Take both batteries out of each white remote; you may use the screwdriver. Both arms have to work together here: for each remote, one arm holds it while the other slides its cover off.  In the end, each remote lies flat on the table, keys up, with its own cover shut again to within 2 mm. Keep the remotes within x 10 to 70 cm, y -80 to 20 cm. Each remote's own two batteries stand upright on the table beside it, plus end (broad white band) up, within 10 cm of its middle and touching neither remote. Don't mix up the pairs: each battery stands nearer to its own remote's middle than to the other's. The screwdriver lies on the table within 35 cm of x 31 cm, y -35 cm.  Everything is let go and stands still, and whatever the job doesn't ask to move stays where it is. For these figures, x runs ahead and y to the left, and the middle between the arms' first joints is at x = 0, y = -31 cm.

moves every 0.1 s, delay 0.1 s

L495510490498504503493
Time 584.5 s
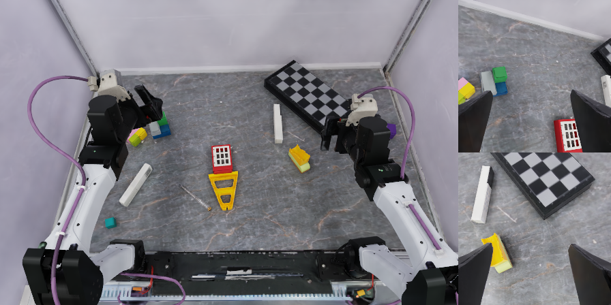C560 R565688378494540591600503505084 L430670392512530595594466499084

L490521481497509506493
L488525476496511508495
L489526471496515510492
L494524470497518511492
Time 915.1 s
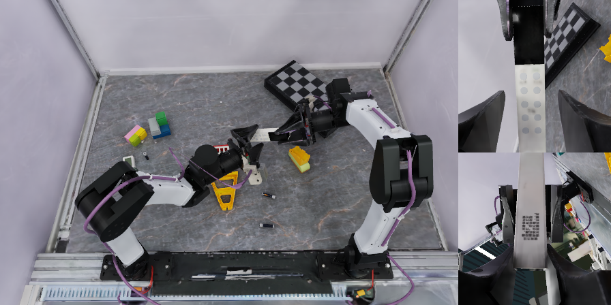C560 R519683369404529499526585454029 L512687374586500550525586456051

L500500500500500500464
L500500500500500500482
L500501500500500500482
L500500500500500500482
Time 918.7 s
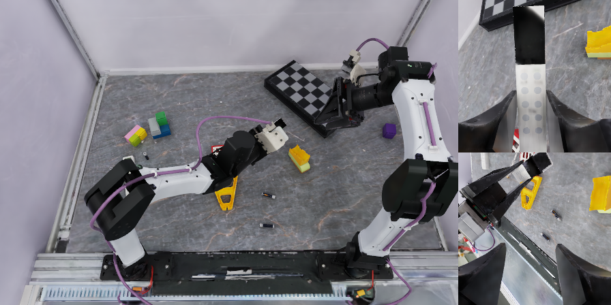C560 R549672374427563529569568525055 L514701381556540572560540431029

R526488510532496480500 L500535499472481499490
R526488511532497479500 L500535497472481500490
R526487512533497479500 L498534496473482500490
R526486512533497479500 L496532496473482500490
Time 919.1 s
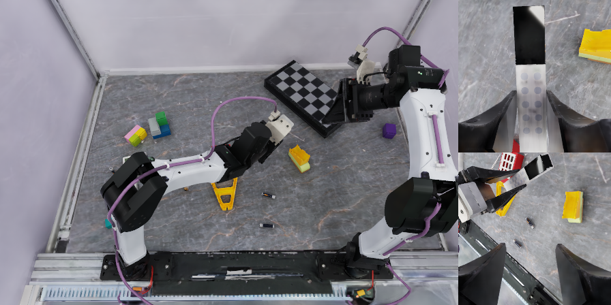C560 R553671374434564539575553540055 L517707383548554570570525433029

R527484513534497479500 L494532495473481499490
R528483515534497479500 L492531495473481500490
R528482515534497479500 L491531494476483500490
R528481516534498479500 L488531495479485500490
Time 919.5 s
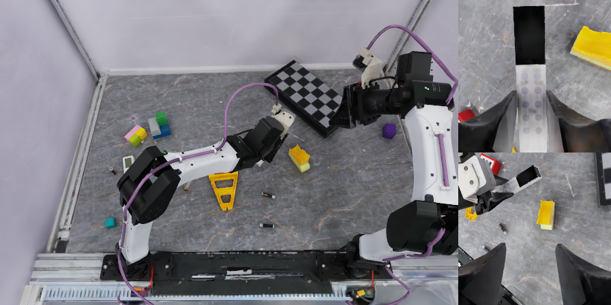C560 R558669375442562552580531552055 L519714382539567563579510440029

R522482515527499483500 L487534495485490501490
R517484514520500487500 L488534496489493501490
R513485513514500490500 L491531497493496501490
R511489511511501493500 L492528497495497500490
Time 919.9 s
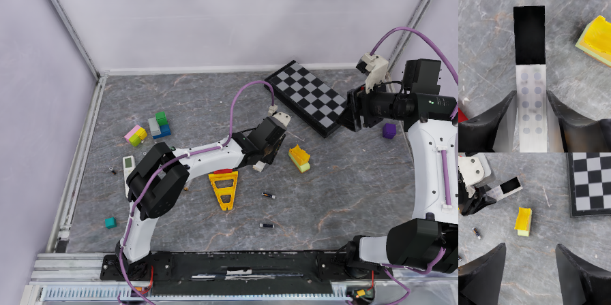C560 R562667376447558562580512558055 L518722381534574558584504446029

R510490509509501494500 L491526498496497500490
R510490509509501494500 L491523499496497500490
R509491507508501495500 L492521499497497500490
R506492504506501496500 L492520500497498500490
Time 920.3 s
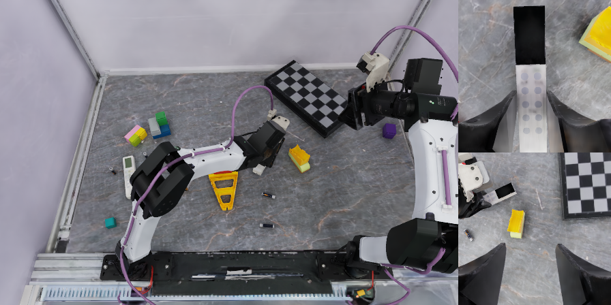C560 R564666378449557564581507559055 L518726381534575557585503447029

R503494502504501498500 L491521499497498501490
R500497500 L491522499496498501490
L490521499496498501490
R499503499 L490517498496498501490
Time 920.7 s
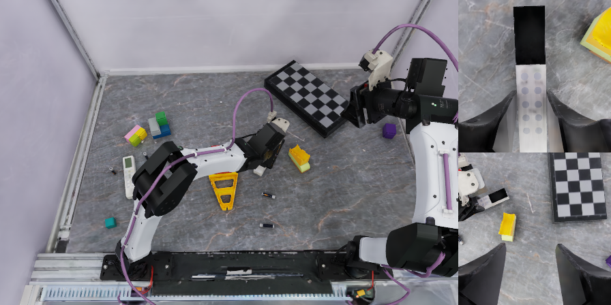C560 R565664379451555568581501558055 L518729381534574557585502447029

R499503499 L489515498497498501490
R499503499 L489513498497498501490
R499501499 L489513498497498501490
R499501499 L489511498497498501490
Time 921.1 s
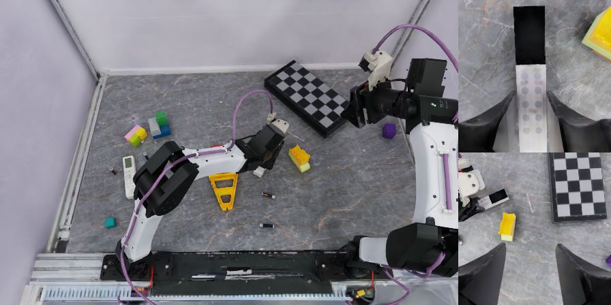C560 R565664379451555568581501558055 L518730381534574557584502447029

R499501499 L490511499497498501490
R499501499 L491509499497498501490
R499501499 L494505499498498501490
R499501499 L497503499
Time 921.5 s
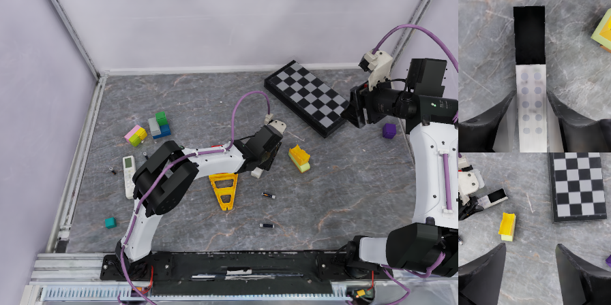C560 R565664379451555568581501558055 L516732381533576557585502448029

L498503498
L498503498
L498503498
L498503498
L498503498
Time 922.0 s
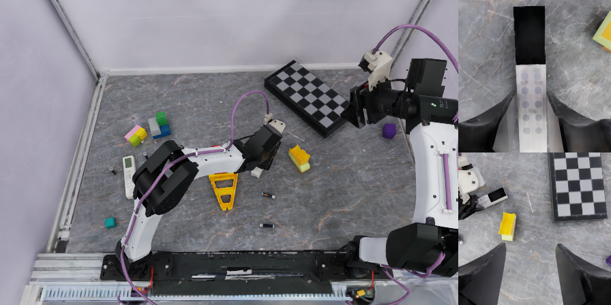C560 R565664379451555568581501558055 L516732381533576557586501448029

L498503498
L498503498
L498503498
L499503498
L499503498
L499503498
L499502498
L499502499
L499502499
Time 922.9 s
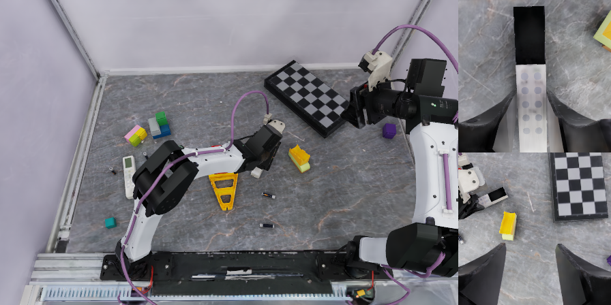C560 R565664378451556567581501558055 L516732381532576556586501449029

hold
hold
L500501500500500500519
L499501500500500500519
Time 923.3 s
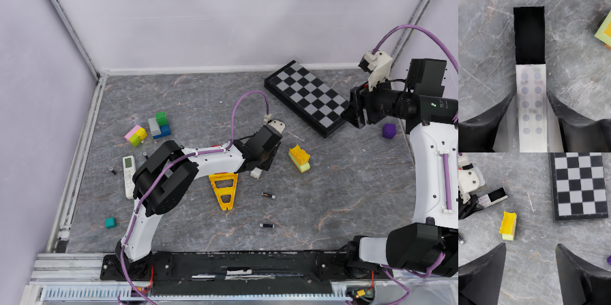C560 R565664378451556567582502558055 L516732381532576556586501449029

L500501500500500500517
L502495502
L503494502
L503494503
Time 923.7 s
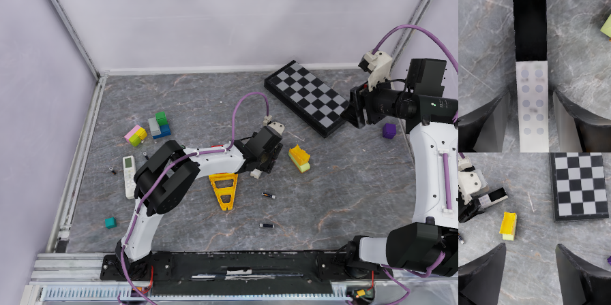C560 R565664378451556567581502558055 L515734380531578555586502449046

L503494502
L503488502502500497500
L503482502503500496500
L503468502503500496500
L503454502503500496500
L503449493504508493500
L506444487506515489500
L510448477509521485500
L512457468510526484500
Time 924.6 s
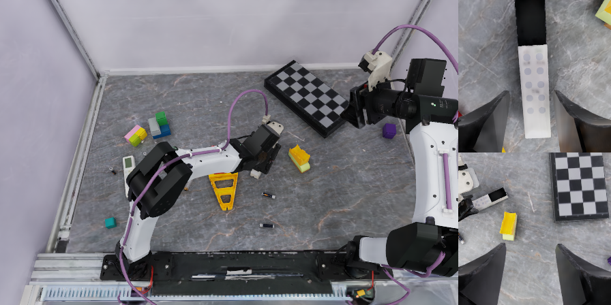C560 R565664378451555567581502558055 L512729376533579552583502444046

L515468463511528483495
L519473460511529482495
L523471460511530480494
L525467464512530478500
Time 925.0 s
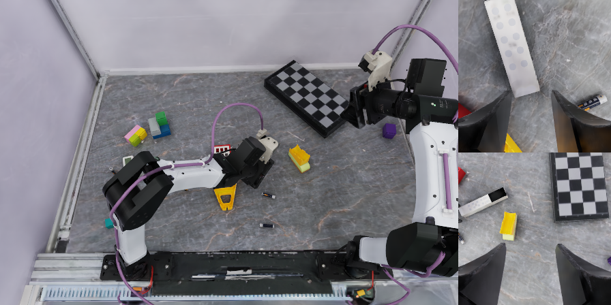C560 R565664378451555567581502558055 L509730363548576543569497428042

L526465466513530477500
L525465465513530477500
L525466463513531478495
L524466462512531478495
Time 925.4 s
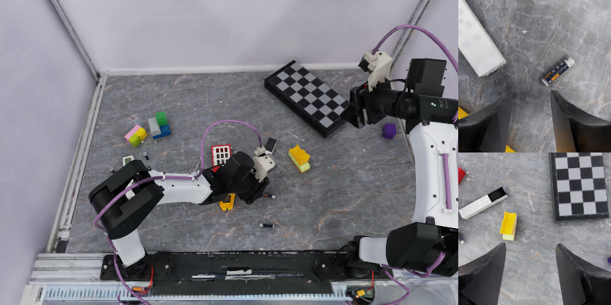C560 R565664378451555567581502558055 L510731351565569531549493413040

L523466461512531477494
L522467460512531477500
L521467472511524480500
L521466474511523480500
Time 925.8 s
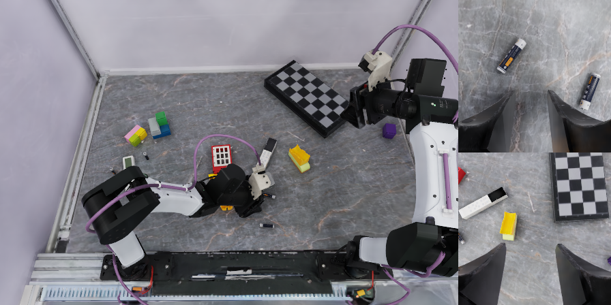C560 R565664378451555567581502558055 L511732339577562516526491404034

L520465477510521480500
L517468475510521481500
L516469480509517484500
L516469483509516484494
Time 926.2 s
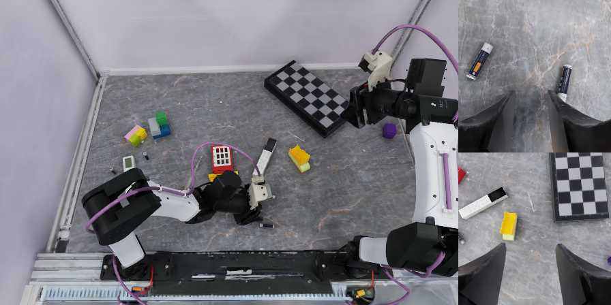C560 R565664378451555567581502558055 L513732332583555505511492401034

L515469485508514485494
L513472484508514486500
L512473484507513486500
L512473485507512486500
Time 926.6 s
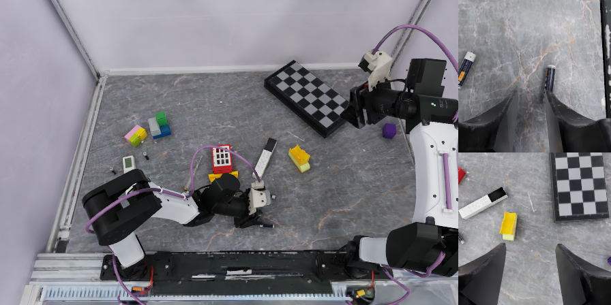C560 R565664378451555567581502558055 L514731329586552498502494400029

L512474486507512487500
L512474487507512487500
L512474489506511488500
L510476491506509488500
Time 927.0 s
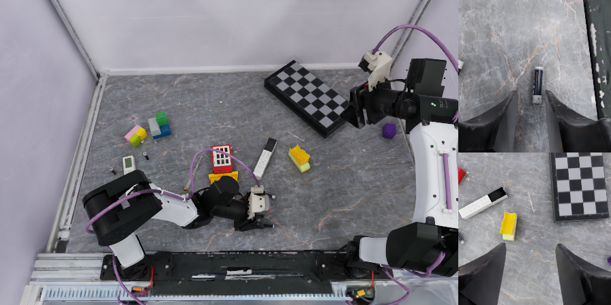C560 R565664378451555567581502558055 L514730326587549493495495400029

L510477493505507489500
L509477494505506490500
L510477495505506491500
L510478496505506491500
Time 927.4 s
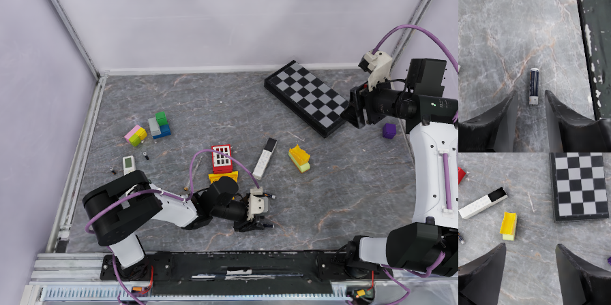C560 R565664378451555567581502558055 L515729325588547492493496400029

L509479497505505491500
L507482499504503493500
L504489500502502496500
L501496500
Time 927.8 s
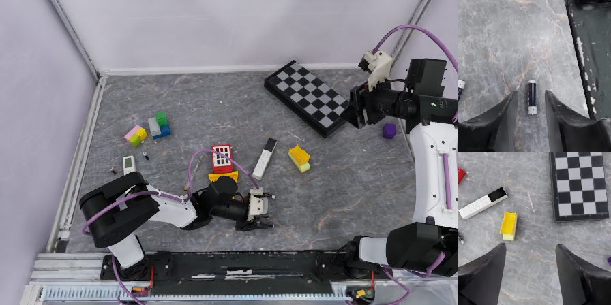C560 R565664378451555567581502558055 L517724324591541489488501401029

hold
L499502501
L499503501
L499502501
L499502501
L499502501
L500502501
